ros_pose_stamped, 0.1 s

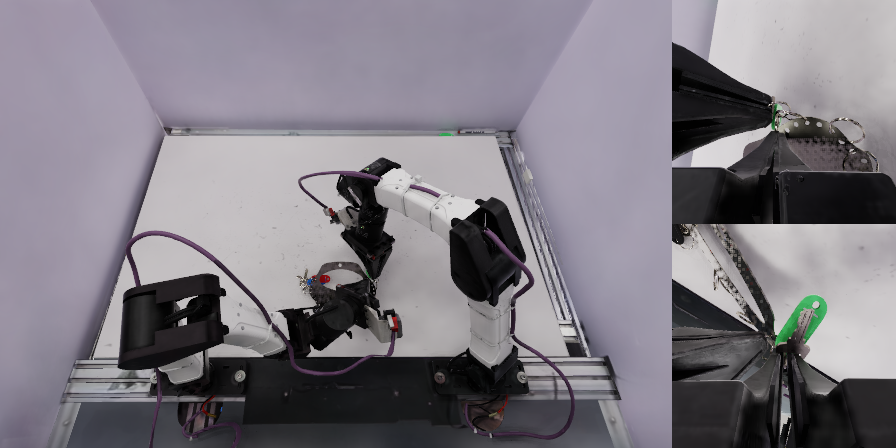R 215 -77 105, -30 10 -95, 60 -75 -27, 2. L 187 -63 97, 62 -72 -31, -60 -18 -78, 1. Camera -110 11 854, 52 0 -86, 0 -100 0
right_pose: {position: {x: 0.2154, y: -0.0771, z: 0.1048}, orientation: {x: -0.927, y: -0.339, z: 0.125, w: 0.102}}
right_gripper: {position: 0.0025}
left_pose: {position: {x: 0.1872, y: -0.0625, z: 0.0971}, orientation: {x: -0.497, y: 0.640, z: -0.585, w: 0.034}}
left_gripper: {position: 0.0014}

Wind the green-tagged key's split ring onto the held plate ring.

right_pose: {position: {x: 0.2126, y: -0.0817, z: 0.1089}, orientation: {x: -0.928, y: -0.338, z: 0.124, w: 0.093}}
right_gripper: {position: 0.0000}
left_pose: {position: {x: 0.1862, y: -0.0664, z: 0.0990}, orientation: {x: -0.420, y: 0.683, z: -0.588, w: 0.105}}
left_gripper: {position: 0.0000}
